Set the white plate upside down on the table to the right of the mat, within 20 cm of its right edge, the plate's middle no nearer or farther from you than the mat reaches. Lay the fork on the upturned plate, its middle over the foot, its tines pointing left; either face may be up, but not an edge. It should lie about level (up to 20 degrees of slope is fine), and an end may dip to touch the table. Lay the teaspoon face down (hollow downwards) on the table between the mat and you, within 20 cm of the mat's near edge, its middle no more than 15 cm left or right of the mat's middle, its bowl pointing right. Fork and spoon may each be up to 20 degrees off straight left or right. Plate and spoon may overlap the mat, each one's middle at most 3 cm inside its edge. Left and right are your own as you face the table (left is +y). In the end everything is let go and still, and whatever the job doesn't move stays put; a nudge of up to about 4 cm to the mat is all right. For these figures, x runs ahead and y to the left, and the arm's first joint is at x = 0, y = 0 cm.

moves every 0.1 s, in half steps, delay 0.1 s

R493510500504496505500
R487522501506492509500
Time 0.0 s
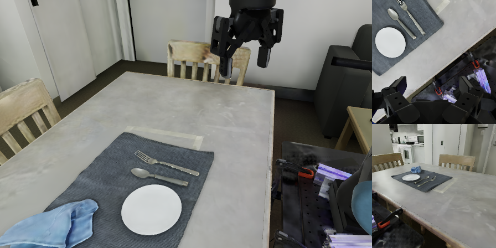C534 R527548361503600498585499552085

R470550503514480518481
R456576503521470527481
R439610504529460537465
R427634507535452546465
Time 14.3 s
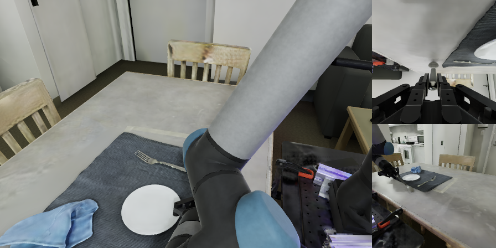C534 R514614340527544586405500530014

R491562473481500504490
R495546482486500503490
R497534489490500501490
R500524493
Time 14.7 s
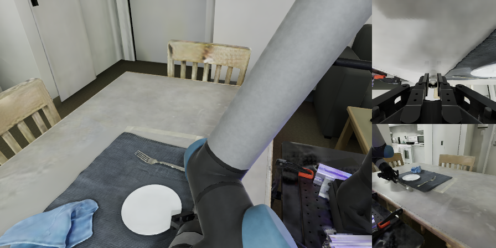C534 R512621336526551582405499530014

R500516496
R501510498
R501508498
R501506498
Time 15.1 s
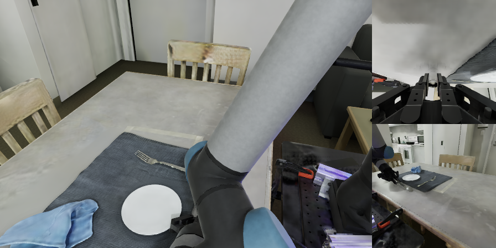C534 R512623336525553581405500530014

R500504500
hold
hold
hold
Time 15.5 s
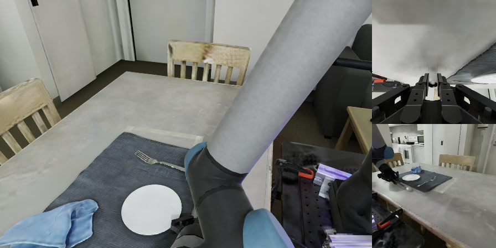C534 R512624335526553581405500530014

hold
hold
R500498500502500501518
R500498500502500501518
R500498500502500501518
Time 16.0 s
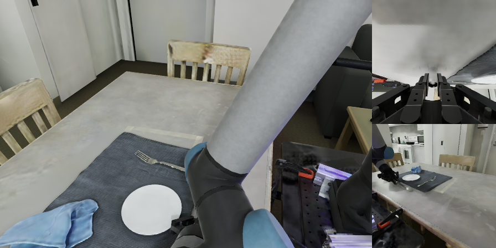C534 R512624335526553581405501530014

R498498499500500500518
R498492496500500500516
R497484493
R491466485498496496500
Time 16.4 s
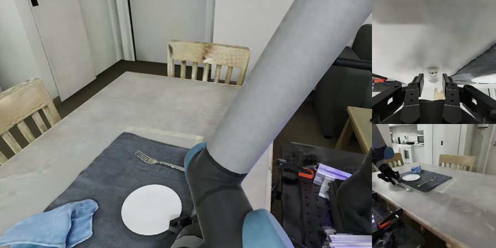C534 R512624335526553581405500530031

R483450478495492492500
R467438470488480481500
R451430465482470468500
R430436461475454449494
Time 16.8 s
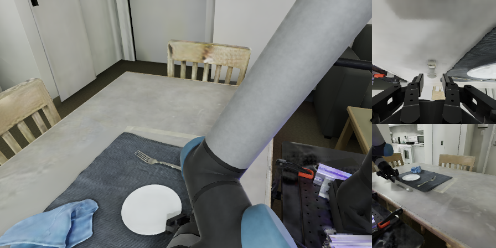C534 R511619333525553581404504527032

R414442460468440435494
R402456460462430424491
R396464459459424418491
R392476458457420414492
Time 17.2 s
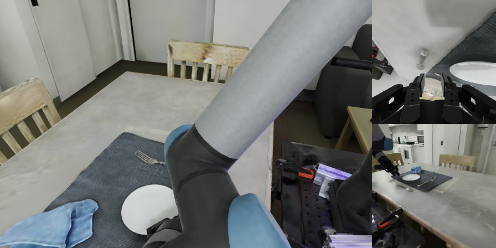C534 R501612329521557579405530503027

R389486459458418412494
R389498459456418411500
R388508460457418410500
R395520467459422415500
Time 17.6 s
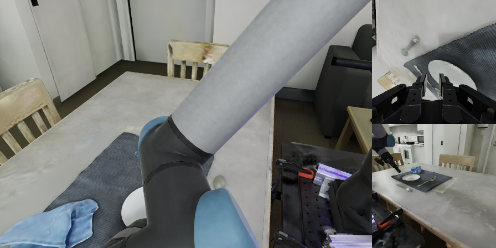C534 R488610324517564575427559466021

R404528473461426419500
R421534486469438433500
R438536497473450445500
R461532506483466463500
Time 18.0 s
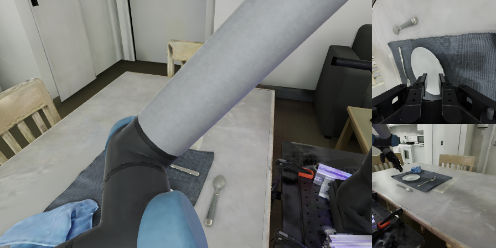C534 R477613320518570570464570439020

R478528512488478478500
R488520511493488489500
R495514508496494495500
R499510506
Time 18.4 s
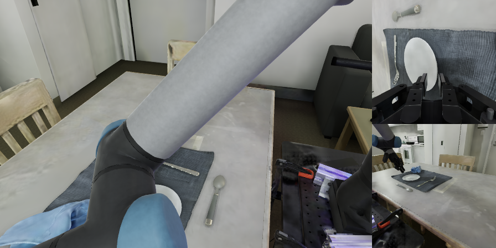C534 R473616321518572567479570431020

R501506503
R503506502
R503504502
R503504502
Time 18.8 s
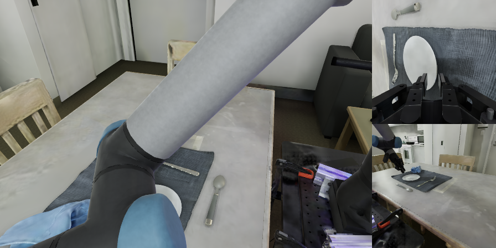C534 R472616322518572567480570431020

R502504501
hold
hold
hold
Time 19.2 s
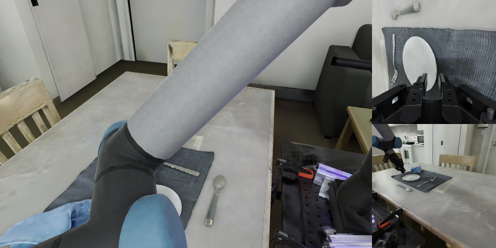C534 R473617322518572567481569431020

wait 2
R502506504
R504512509
R505526518
R509538527
R511538531
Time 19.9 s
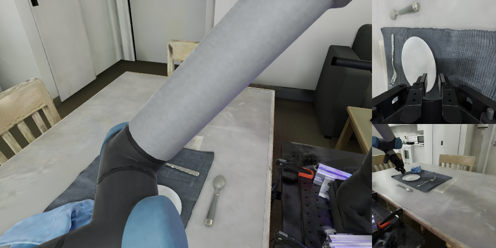C534 R473619323518572567480569431020

R510534532
R510524532
R509514531
R506508525
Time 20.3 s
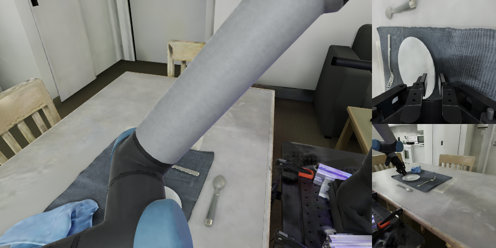C534 R474623326518572567480569431020

R504502519
R503500514
R502498508
R501498506501500498495
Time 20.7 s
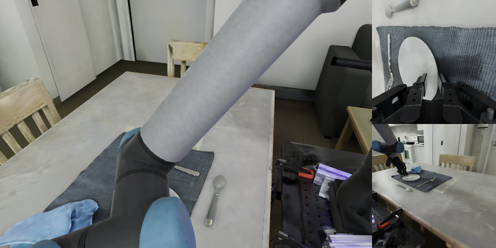C534 R475624329518572567481569431020

R500498504500500500495
R501496503500500500489
R499496502500500500489
R499496502500500500488
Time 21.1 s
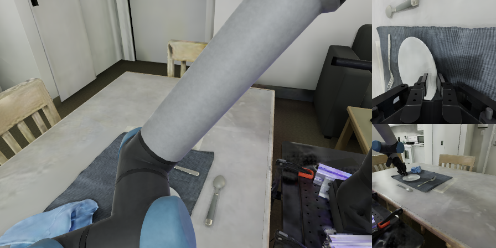C534 R475624329519572567481569431016

R498498499500500500490
R498498499500500500488
R498498499500500500490
R498492499500500500491
